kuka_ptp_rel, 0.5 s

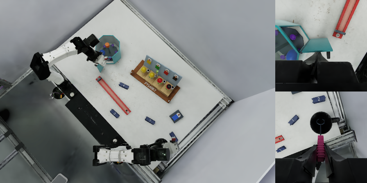R joints -43 65 85 -83 -9 -16, 157 -430 272, 44 -19 -88, -42 -91 -1, 17. L joints -5 85 66 -59 29 66, 278 227 132, 14 -49 -86, -96 -26 0, 0. Camera 116 -321 1487, 15 16 -98, 72 -70 0

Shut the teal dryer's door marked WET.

R: PTP_REL {A1 2.73, A2 7.56, A3 -4.76, A4 3.58, A5 2.81, A6 2.13}
R: GRIP(0.0)
L: PTP_REL {A1 -4.13, A2 4.49, A3 4.13, A4 2.37, A5 -1.03, A6 -4.57}
